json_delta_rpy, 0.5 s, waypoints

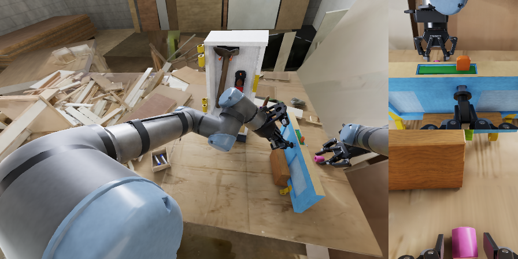R 560 -446 19, -1 62 -79, 100 0 0, 51. L 490 -223 204, 0 -72 -70, -100 -1 1, 13. Camera 73 6 734, 65 19 -74, 17 -98 -10

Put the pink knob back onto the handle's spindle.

{"right": {"position": {"x": 0.0, "y": 0.1, "z": 0.0}, "rotation": {"roll": 0.0, "pitch": -0.1, "yaw": 0.0}, "grip": 0.57}, "left": {"position": {"x": 0.6, "y": -7.9, "z": -0.9}, "rotation": {"roll": 0.0, "pitch": 0.0, "yaw": -0.1}, "grip": 0.00}}
